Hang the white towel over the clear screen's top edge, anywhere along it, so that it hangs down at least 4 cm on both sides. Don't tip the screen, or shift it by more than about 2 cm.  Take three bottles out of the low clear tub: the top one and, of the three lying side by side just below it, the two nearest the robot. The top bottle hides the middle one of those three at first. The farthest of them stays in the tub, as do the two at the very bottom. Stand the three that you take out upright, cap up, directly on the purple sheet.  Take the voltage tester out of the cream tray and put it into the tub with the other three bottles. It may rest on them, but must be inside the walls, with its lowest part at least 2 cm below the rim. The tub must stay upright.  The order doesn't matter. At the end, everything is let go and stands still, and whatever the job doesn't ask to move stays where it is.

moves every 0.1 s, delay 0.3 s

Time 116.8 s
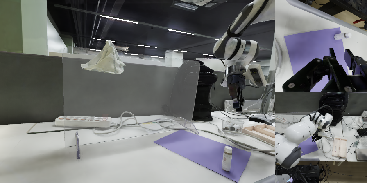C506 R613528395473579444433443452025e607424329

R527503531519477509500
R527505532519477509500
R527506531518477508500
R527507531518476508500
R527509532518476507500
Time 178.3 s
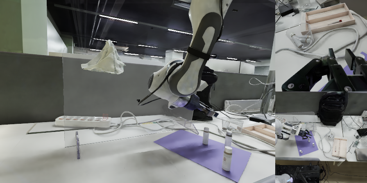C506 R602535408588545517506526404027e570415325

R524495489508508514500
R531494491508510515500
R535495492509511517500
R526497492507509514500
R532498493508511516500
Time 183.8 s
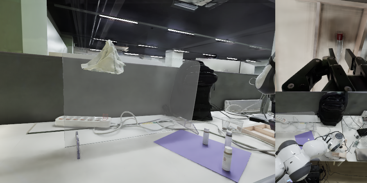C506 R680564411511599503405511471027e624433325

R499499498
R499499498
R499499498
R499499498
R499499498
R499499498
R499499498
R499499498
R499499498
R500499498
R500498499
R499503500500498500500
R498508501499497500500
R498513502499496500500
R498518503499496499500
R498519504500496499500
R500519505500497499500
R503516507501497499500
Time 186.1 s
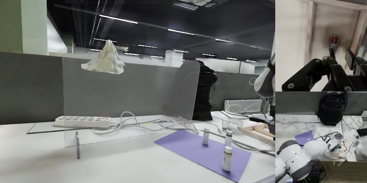C506 R678569410509600500406508467027e625435326

R508513510502498497500
R508511510502498497500
R508509510502498497500
R508508510503499497500
R508508510503499497473
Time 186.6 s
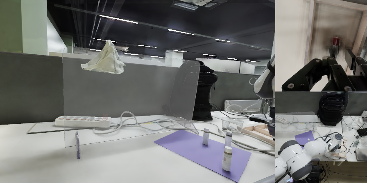C506 R678571409508600500406508467027e625436327

R507508508502499497473
R506506505501499498476
R504504503500500498486
R502504501500500499491
R501504501500500499491
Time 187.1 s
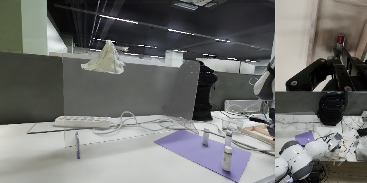C506 R679572412510599502406510466008e626437327

R501504500500500499491
R501504500
R501504500
R501504499
R501504499
R500495499
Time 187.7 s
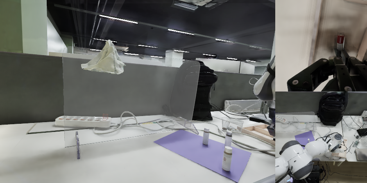C506 R680572412511599503407511465008e625436327

R499486499
R497469499
R494452499
R491439499
R486431497
R482439493497501502492
R480450490497502503492
R481468487497502504492
R482481486497502504492
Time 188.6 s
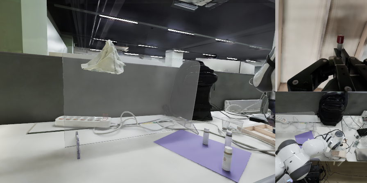C506 R681557417514599505408515465008e623432325

R484489485498502504492
R485492486498502504492
R485491487498502504492
R486490488499503504492
R488489489499502503492
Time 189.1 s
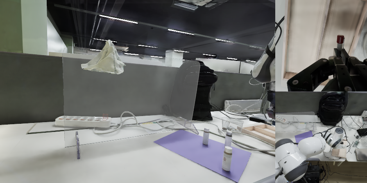C506 R679551416514599504408514464008e621427323

R492490492
R496494494
R499498497
R501502499
R501504501
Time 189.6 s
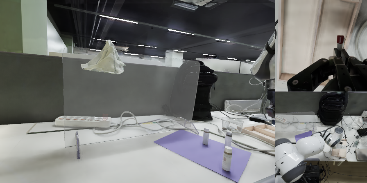C506 R676548414512599502407512466008e620424322

R501503502
R501502504
R502502504
R502502504
R502502504
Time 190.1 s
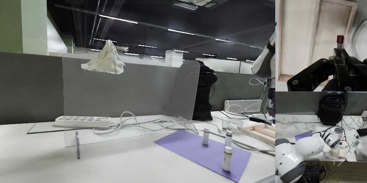C506 R675548413511599502407511466008e619423321

R502502504
R502502504
R502502504
R503502504
R503501504
R502501503
R501500502
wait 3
R495495508500503501492
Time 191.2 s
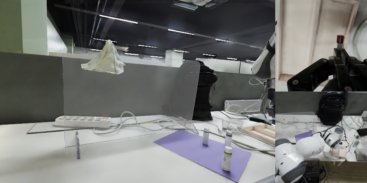C506 R676548414511599502407511466008e620424322

R489490516500507502492
R481486527500511503492
R475484533499514504492
R473484534498514504492
R472490536498515504492
R473496536498515505492
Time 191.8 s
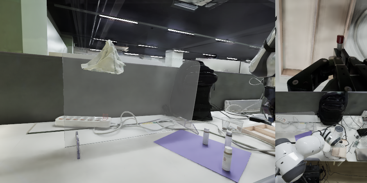C506 R672544422509599504404510475008e618426324

R474500537497516505491
R475508537497516505491
R476513538497517504491
R477516538497516504491
R479522536497516504491
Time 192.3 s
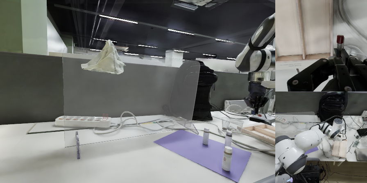C506 R662542434505600503401505491008e615431330

R481526534497515503491
R487529525497512502491
R493531517497508501491
R498530508497505501491
R501529503497503500491
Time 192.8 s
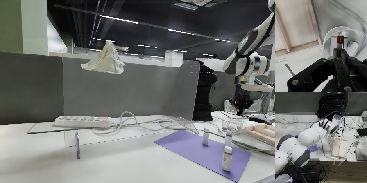C506 R652551448500600502400500509008e614445338

R502524500497502500491
R501520500498502499491
R500517500
R500515501
R501509502
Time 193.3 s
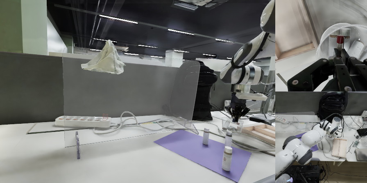C506 R652562449499600501401499512008e614455342

R501505502
R501501502
R501499502
R501499502499501498514
R501499501499501498511
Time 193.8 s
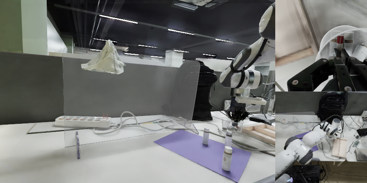C506 R652565449498600501401498512008e614457342

R500500501499501499511
hold
hold
R500500497
R501500497
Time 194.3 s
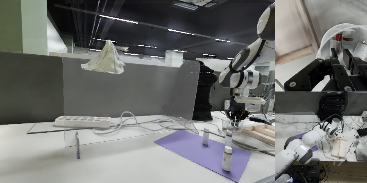C506 R652565450500600501401500513019e613458343

R500499497
R499499498
R499499498
hold
R499489499
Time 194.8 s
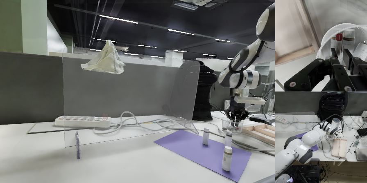C506 R652565450500600500401500513019e613458343

R499478499
R499458499
R499441498
R498429497
R497426495
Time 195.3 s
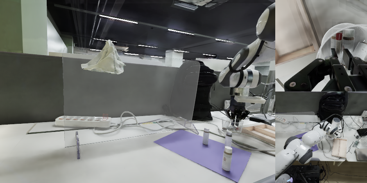C506 R653560450500600500401500513019e613455342

R496438494
R495452493
R495473493
R495489493
R496498493
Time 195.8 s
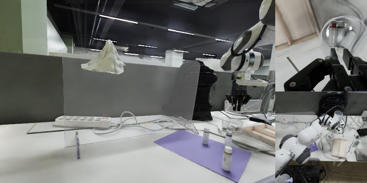C506 R653537451501600500401501514019e612447341

R496501494
R496500494
R496500494
R497500495
R498498495
R500497497
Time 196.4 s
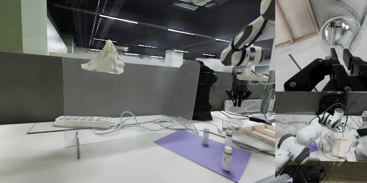C506 R653536451500600500401500514019e611445340

R500496498
R501498500
hold
R502501502
R502502503
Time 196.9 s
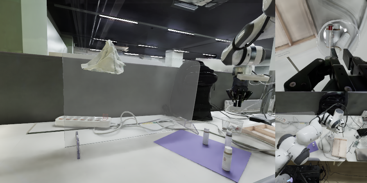C506 R652535449499600499401499514019e612443339

R502502502
R502501502
R502501502
R502501501
R502501501
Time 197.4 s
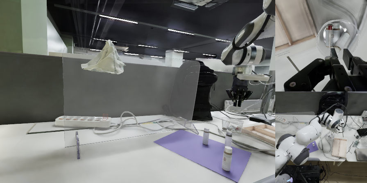C506 R652535449499600500401499514019e612442339

R502501501
R502501501
R501501501
R501501501
R501501501
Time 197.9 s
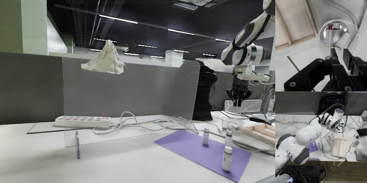C506 R652535449499600500401499513019e612442339

R501501501
hold
hold
hold
hold
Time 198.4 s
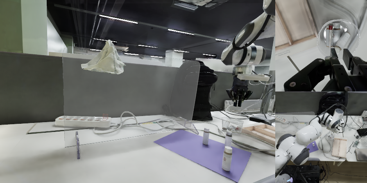C506 R652535449500600500401500513019e612442339

hold
hold
hold
hold
hold
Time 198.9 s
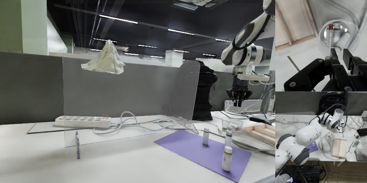C506 R652535449500600500401500513019e612442339

done
